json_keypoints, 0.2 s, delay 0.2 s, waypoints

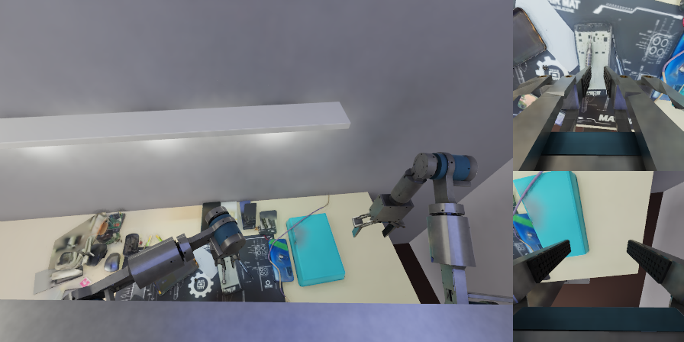R 414 -387 191, -1 -1 -100, 1 -100 1, 92. L 351 87 60, 0 -1 -100, 27 -96 1, 22. Base. Camera 55 0 958, 64 -1 -77, 1 -100 2
{"right": {"points": [414.5, -385.9, 311.4, 413.2, -331.4, 190.7, 414.1, -443.6, 192.2]}, "left": {"points": [351.7, 88.2, 180.5, 357.0, 67.2, 60.6, 345.7, 107.6, 60.4]}, "base": [0.0, 0.0, 0.000]}

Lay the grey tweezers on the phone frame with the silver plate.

{"right": {"points": [414.3, -386.1, 311.4, 413.1, -331.5, 190.7, 414.1, -443.7, 192.1]}, "left": {"points": [349.5, 92.9, 175.9, 355.2, 70.5, 56.1, 343.1, 113.7, 55.8]}}
